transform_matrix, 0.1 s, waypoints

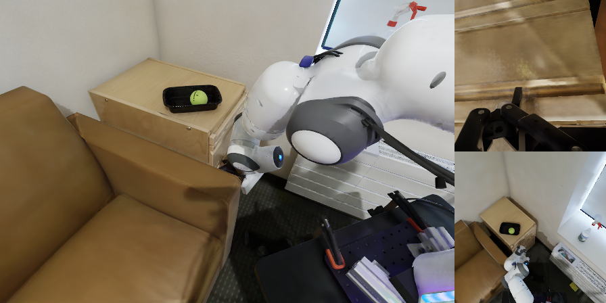R 643 226 -226, 59 38 -71, -55 83 -1, 88. Camera 59 438 504, 65 -28 -71, -34 -94 6
matrix: -0.589 -0.554 0.589 0.643 -0.401 0.832 0.383 0.226 -0.702 -0.011 -0.712 -0.226; gripper: 0.088

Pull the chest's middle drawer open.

matrix: -0.595 -0.541 0.594 0.644 -0.382 0.841 0.384 0.213 -0.707 0.002 -0.707 -0.222
